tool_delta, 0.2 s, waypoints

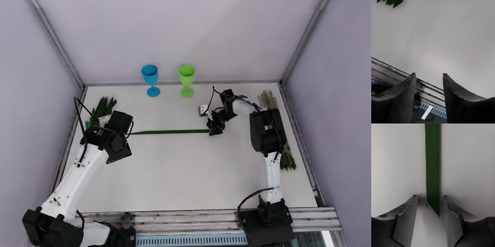R 116 966 592, -66 75 -3, -1 3 100, 35. L -254 768 357, -27 89 37, 89 8 45, 36. Camera 985, -1 84 55, 100 1 0

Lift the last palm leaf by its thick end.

R485497514502498503501 L500500500500499499499
